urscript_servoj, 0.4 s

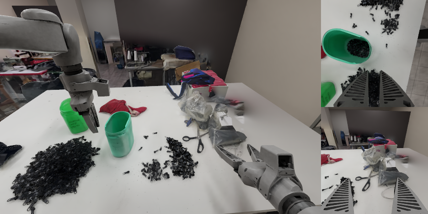R joints -142 5 8 -166 4 -25 8, 229 -255 213, 93 1 -36, 1 -100 -1, 119. L joints -57 69 124 -122 -23 62 -77, 306 303 254, 0 0 -100, -97 -23 0, 29. Base. Camera -105 27 628, 83 0 -55, -1 -100 -1
servoj([-2.4789, 0.0841, 0.1450, -2.8960, 0.0761, -0.4354, 0.1352]) # right
rq_move(2) # right
servoj([-1.0012, 1.1958, 2.1644, -2.1377, -0.3993, 1.0836, -1.3463]) # left
rq_move(193) # left
set_base([0.000, 0.000, 0.0000])

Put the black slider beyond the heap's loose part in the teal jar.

rq_move(191) # left
set_base([0.019, -0.006, -0.0053])
